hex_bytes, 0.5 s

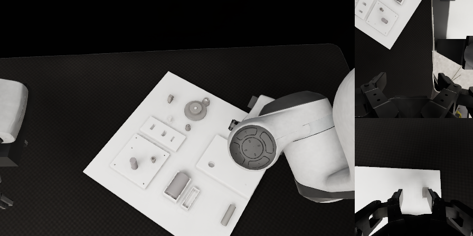R 203 709 359, 27 83 49, 87 1 -50, 42. L -243 449 167, 1 100 0, 2 0 -100, 85. Camera 771, 0 87 50, 100 0 0

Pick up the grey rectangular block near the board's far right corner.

7D188C82F80B8327F781B800800800800800800003
